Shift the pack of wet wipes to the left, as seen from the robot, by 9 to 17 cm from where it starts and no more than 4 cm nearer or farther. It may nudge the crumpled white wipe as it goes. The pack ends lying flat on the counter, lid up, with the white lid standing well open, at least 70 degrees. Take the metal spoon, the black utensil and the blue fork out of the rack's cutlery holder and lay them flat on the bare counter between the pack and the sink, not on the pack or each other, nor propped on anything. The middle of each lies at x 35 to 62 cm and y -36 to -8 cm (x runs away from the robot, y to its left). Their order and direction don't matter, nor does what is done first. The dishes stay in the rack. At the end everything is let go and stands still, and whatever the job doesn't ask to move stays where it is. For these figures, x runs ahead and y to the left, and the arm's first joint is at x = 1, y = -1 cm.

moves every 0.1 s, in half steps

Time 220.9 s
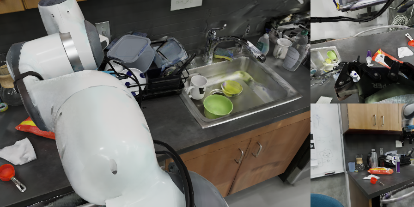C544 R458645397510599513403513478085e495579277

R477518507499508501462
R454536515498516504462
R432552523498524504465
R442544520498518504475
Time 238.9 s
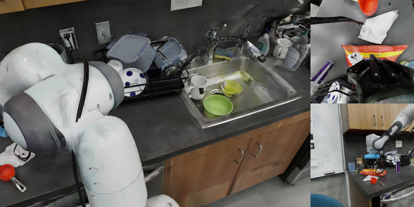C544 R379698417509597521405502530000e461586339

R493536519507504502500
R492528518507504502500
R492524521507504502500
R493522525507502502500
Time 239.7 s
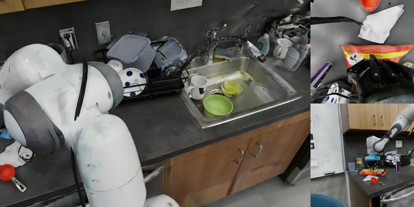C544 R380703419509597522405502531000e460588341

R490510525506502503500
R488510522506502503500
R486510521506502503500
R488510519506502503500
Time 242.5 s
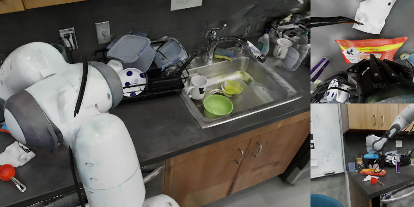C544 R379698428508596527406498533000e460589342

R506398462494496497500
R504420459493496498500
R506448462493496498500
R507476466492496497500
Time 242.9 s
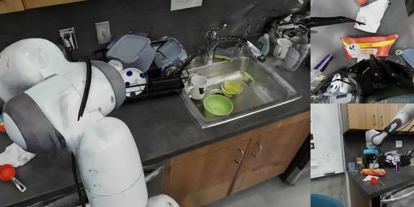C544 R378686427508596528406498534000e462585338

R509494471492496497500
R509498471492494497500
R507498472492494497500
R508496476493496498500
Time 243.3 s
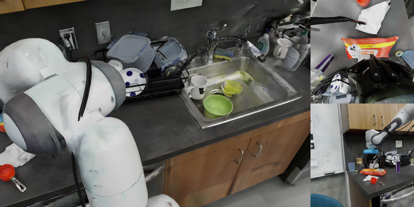C544 R379686425508596526405500532000e462585337

R508494482
R508494490
R509496495
R509498498
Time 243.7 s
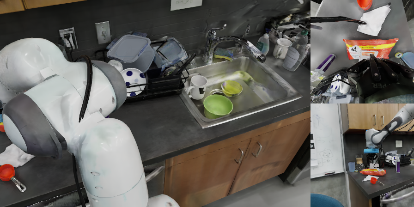C544 R379685423509597524405501532000e463585336

R506502500
hold
hold
R497500503
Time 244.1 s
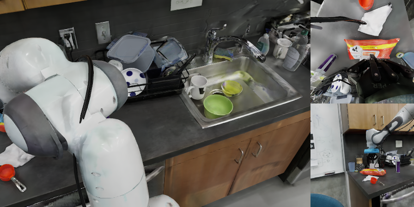C544 R380685423509597524405501532000e463584336

R496500501
R497500503
R497500503
R497500503
R497500503
R497500503
R525506510497508503540
R554510518491516502540
R581516524489522502540
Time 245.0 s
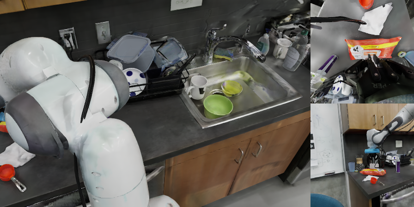C544 R383686424509597521407500536018e464584336

R595516528487526504540
R599516524487526504532
R597516521486526502523
R592522522486526502513
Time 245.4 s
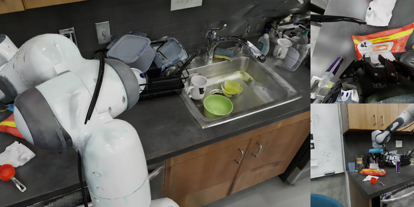C544 R398689429509599513413501549053e468583337

R588528523486526502500
R587534524483526502500
R576544531483528502500
R566556537483528502500
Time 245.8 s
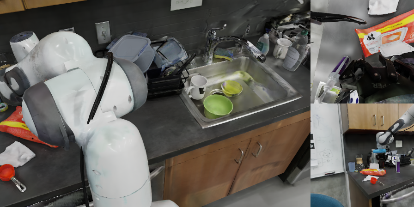C544 R411694434507600506421502561054e471584340

R556566541482528500500
R542578543482524500500
R530584548484524501500
R516574542487518501500
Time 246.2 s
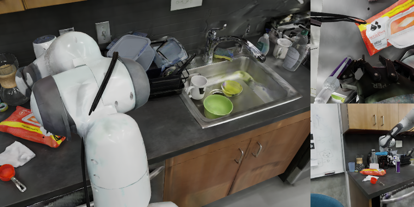C544 R419702438506600498427506569054e471587346

R504578534492514500500
R494582527494510500500
R486574518497506500500
R481566512499506499500
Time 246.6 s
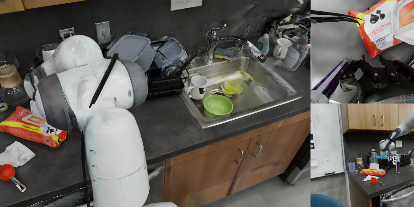C544 R420714440505600494430508571054e470592353

R470546506
R460530498500506497500
R452518495
R449512492
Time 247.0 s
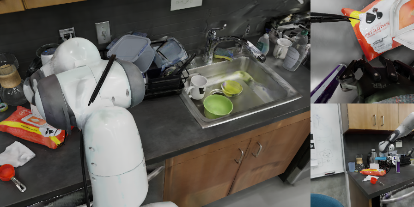C544 R417717440504600494431507572054e468594354

R454510493
R465512497
R469512498
R469512498
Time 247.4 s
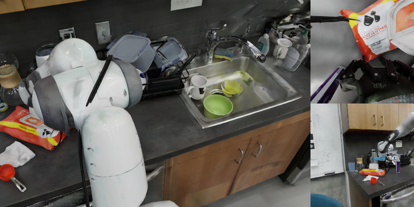C544 R413717438504600494431507572054e467594354

R466512498
R463512498
R462512497
R466514498
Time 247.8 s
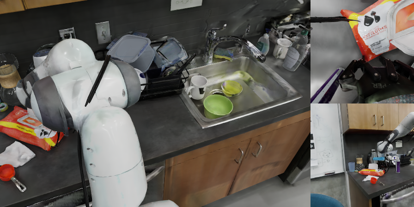C544 R411717438504600494431507572054e466594354

R473514500
R477514502
R480514502
R481512503
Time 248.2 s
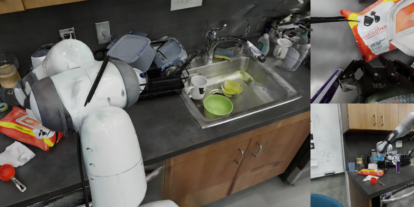C544 R410717438504600494431507572054e466595354

R483512502
R491508502
R499506501
R506502503
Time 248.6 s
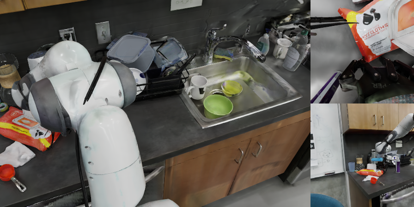C544 R407719437505600493432508573054e464596355

R507498505
R507496505
R508494503
R507494502
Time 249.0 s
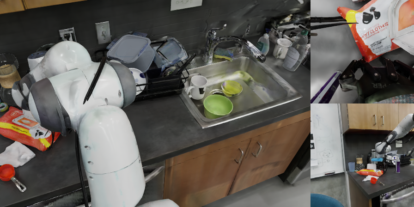C544 R407719438506600493432509573054e464597356

R506494500
R504496499
R504496499
R503496497
R513472499500498500491
R521446500500498500491
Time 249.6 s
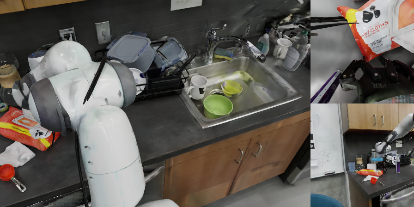C544 R408718438506600494432509573048e464596355

R522402486504492502494
R519368470507488505500
R522348450508484506500
R526344431510480508500
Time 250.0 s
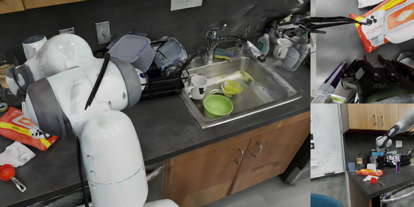C544 R410700438506600499430505571045e468589346

R538348420509476510500
R551356413511474512500
R571366415514470512500
R584374417516468512500
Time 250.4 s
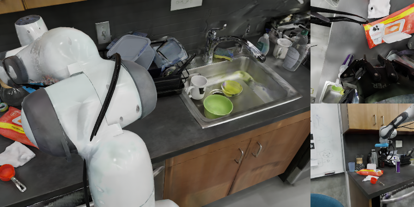C544 R414679432502600506423498564045e474579331

R598384420519466512500
R605388425521464514500
R621402443525462515500
R632414459528462516500
